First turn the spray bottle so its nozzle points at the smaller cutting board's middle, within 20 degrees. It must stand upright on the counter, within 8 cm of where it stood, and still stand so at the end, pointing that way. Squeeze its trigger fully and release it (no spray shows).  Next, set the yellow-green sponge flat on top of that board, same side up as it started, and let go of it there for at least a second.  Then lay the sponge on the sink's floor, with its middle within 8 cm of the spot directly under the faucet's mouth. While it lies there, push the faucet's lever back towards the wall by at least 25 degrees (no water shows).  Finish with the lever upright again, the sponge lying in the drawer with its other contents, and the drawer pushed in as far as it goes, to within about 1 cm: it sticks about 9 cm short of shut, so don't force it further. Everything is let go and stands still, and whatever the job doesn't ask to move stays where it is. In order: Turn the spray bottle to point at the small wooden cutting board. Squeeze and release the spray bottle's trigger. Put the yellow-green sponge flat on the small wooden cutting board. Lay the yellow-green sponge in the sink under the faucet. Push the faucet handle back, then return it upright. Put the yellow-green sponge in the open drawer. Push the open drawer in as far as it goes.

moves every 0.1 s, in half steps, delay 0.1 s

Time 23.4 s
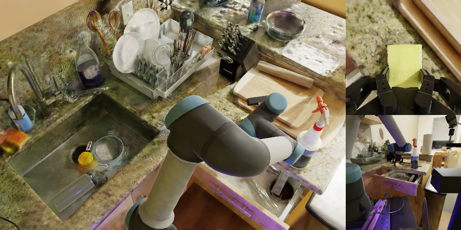C552 R584770445494594533599501517056

R500496500
R500486500
R498474501
R498466501
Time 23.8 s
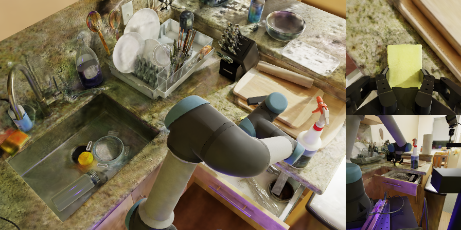C552 R584769444494594533599501517056

R498466501
R500466500
R501466502
R501464502
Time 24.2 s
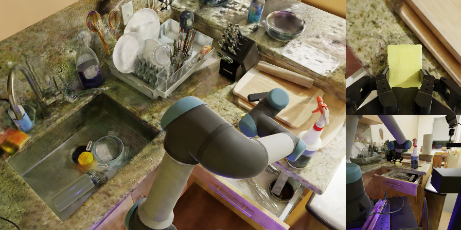C552 R584764444494594533599501517056

R501464502
R500464500
R500466500
R500476500
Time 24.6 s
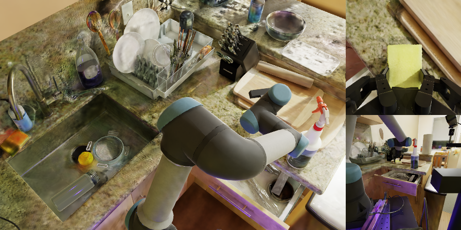C552 R584759444494594533599501517056

R501486502
R501494502
R500494500
hold
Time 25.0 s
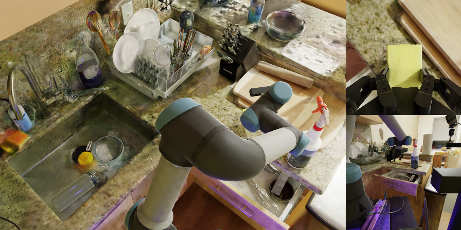C552 R584757445494594533599501517056

hold
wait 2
R501500504500502500490
R508500512498508501490
R517500525497516500490
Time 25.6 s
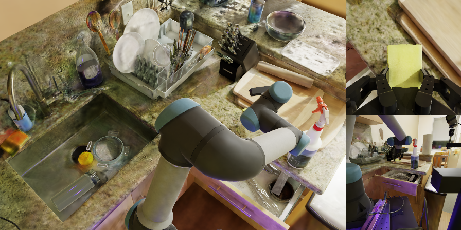C552 R585756445494594533599500516056

R528500539496524501490
R534502552494532500490
R541502563493538501490
R540504571493542501490
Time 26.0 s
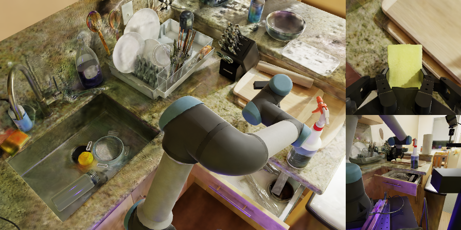C552 R590755452499595531600501500056

R543504577496546501490
R539506582497548500490
R538508584499550498490
R533508585499550498490
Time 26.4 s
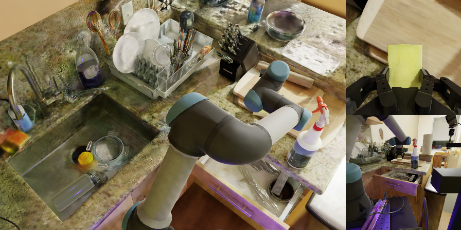C552 R597755466508596528596500471056

R530510580502550499490
R524510577503548497490
R519510571505542496490
R515510564505538496490
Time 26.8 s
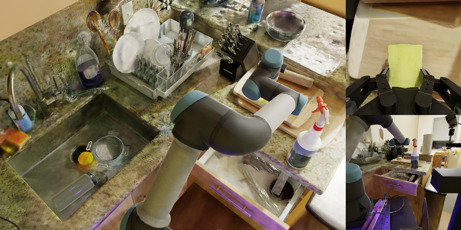C552 R603755480518595525582499443056

R510510552504530499490
R506510537503524500490
R502510524503514500490
R501510510500506500490
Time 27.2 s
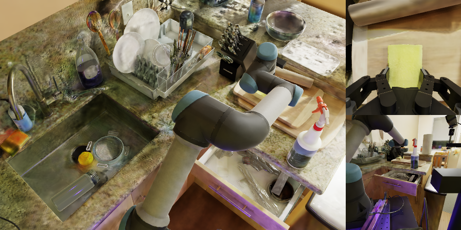C552 R605756489524594524571500429056

R500510503
R498508501
R500508503
R500508503
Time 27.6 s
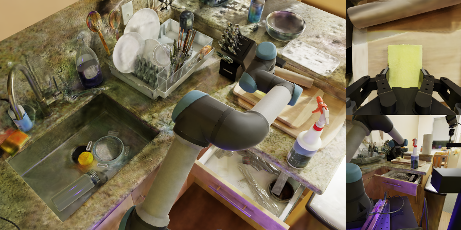C552 R605756490524594524570500428056

R500504500
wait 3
R500510500
R500520500
R500522500
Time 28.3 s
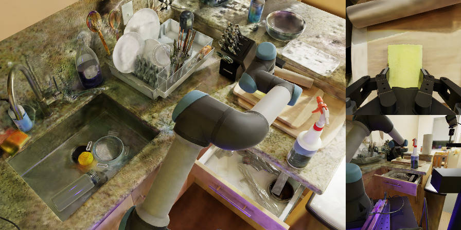C552 R605757490524594523570500428056

R499518498
R499516498
R499516498
R499514498
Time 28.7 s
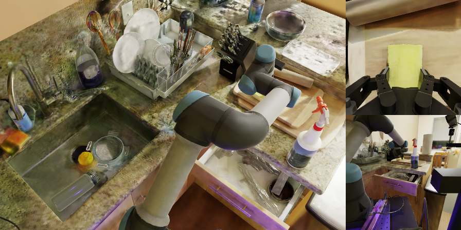C552 R605760490524594524570500428056

R499510498500500500529
R499508498500500500529
R499506498500500500529
R499504498500500500522
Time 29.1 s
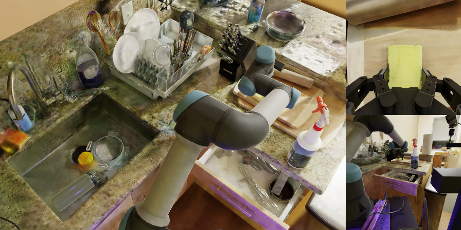C552 R605761490525594524570500428069

R496496495500500500510
R493484495
R493474495
R493470495
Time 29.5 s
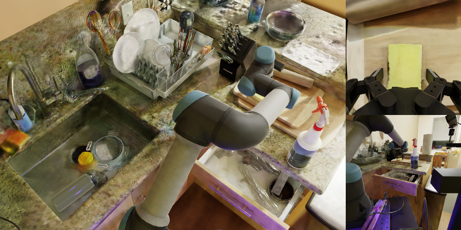C552 R604760489524594523570500428085

R495468494
R495466494
R496474495
R497484497
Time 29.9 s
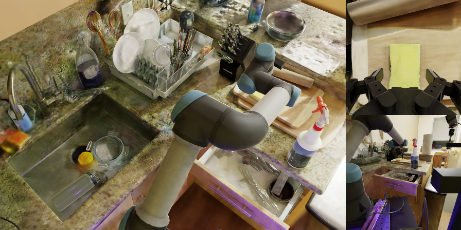C552 R603756489524594523570500428085

R499490498
R500490500
R500490500
R500492500
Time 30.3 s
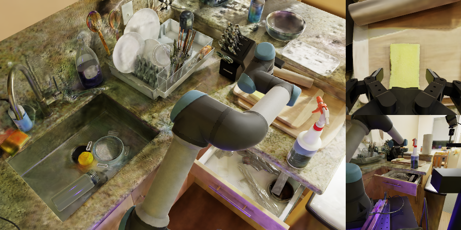C552 R603756488524594523570500428085

R500494500
hold
hold
hold
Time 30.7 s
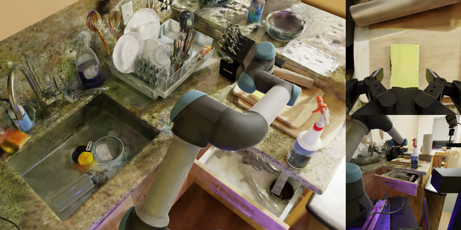C552 R603755488525594524570500428085

R501508502
R504516505
R507524505
R507526505
R507528505
R510530505498502501500
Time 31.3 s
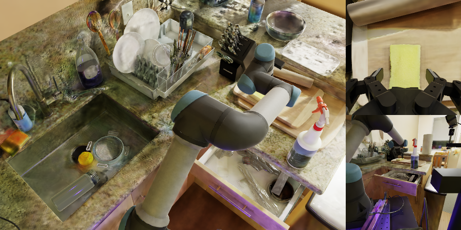C552 R604757489525594524570500428085

R510528505
R508522503
R507518502
R507516502
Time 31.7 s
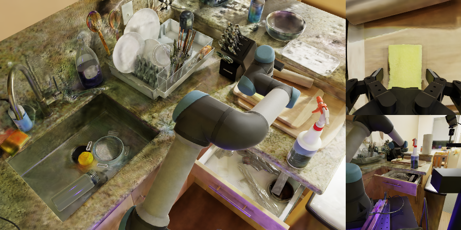C552 R604761490524594523569500428085

R507512502500500500460
R506508500500500500460
R506502500500500500460
R506500500500500500460
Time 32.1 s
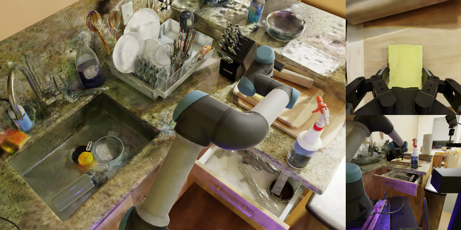C552 R604761490524594523569500428062

R506500500500500500460
R506502500500500500460
R504502499500500500460
hold
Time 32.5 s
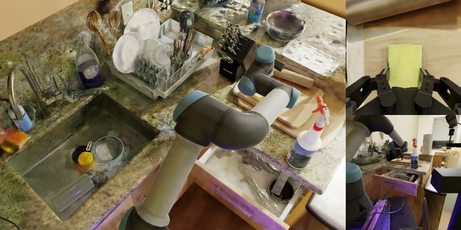C552 R605761490525594523569500428056

R500492497
R496482495
R495472494
R493468492
R493466492
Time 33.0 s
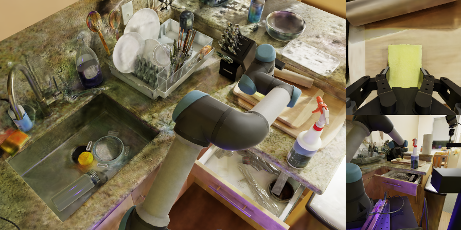C552 R604758489524594523569500428056

R492466491
R493478495
R496488498
R497496500
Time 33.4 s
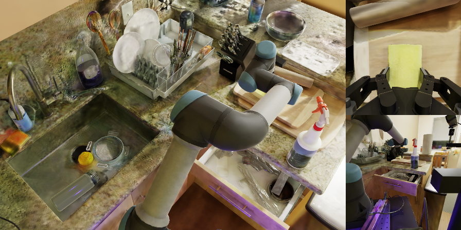C552 R604754488524594523569500428056

R497496500
R497496500
R497496500
hold
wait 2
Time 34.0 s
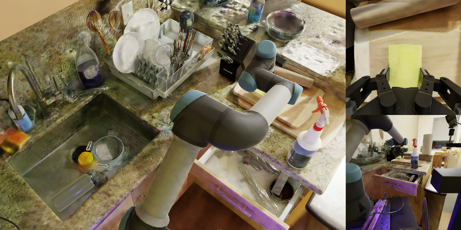C552 R604753488525594523569500428056

hold
R486494499
R448476495498492501490
R392452485498482501490
R338428471498470501490
R292416452497462503490
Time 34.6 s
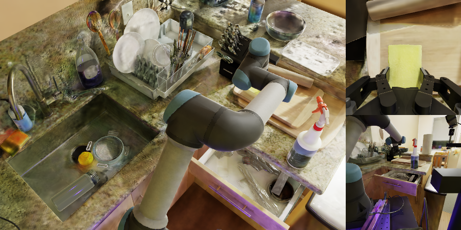C552 R591748486522594524574500433056

R263410427496456501490
R242416400496452501490
R239426371496450501490
R246444352497450503490
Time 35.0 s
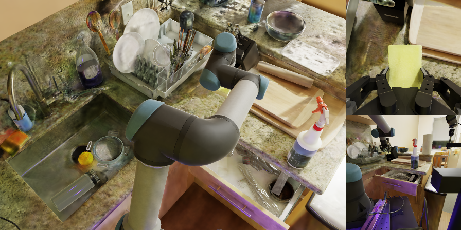C552 R548732472514595527589499455056

R264462336497450503490
R290482333498454501490
R323496338497458500490
R360506356497466500490
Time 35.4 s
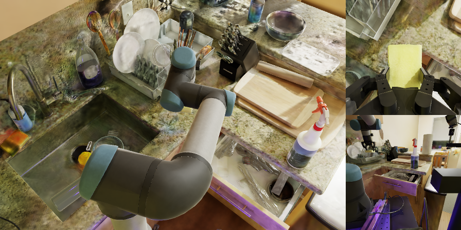C552 R506726443505596528599500484056

R401510388497472500490
R440510430498482501490
R474508470498492501490
R493504492
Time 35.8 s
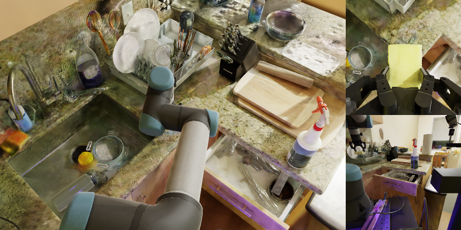C552 R489727424500596527600500500056

hold
hold
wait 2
R491506508500496500490
R461520525502490499490
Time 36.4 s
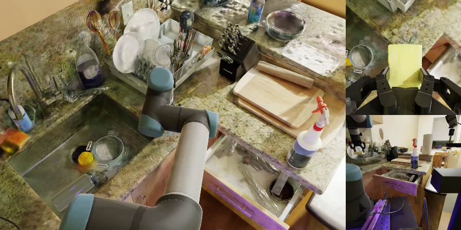C552 R489727424500596527600500500056

R418542549503480500490
R372566568503470500490
R329590574503462500490
R284612565503454500490
